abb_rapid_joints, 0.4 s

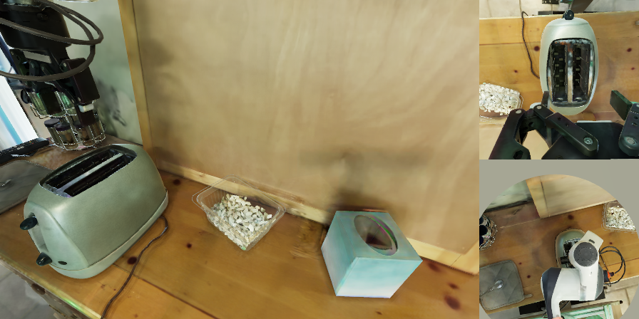R joints -3 -33 -11 -134 -6 99 -11, 354 -104 290, -1 1 -100, -3 100 1, 87. Camera 163 -522 466, 75 35 -56, 45 -89 5
MoveAbsJ [-2.6,-33.4,-10.5,-134.0,-6.3,99.4,-10.7], vmax, fine, tool0;
g_MoveTo 87.1;

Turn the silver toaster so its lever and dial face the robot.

MoveAbsJ [-2.6,-33.8,-10.5,-134.1,-6.3,99.5,-10.7], vmax, fine, tool0;
g_MoveTo 87.8;
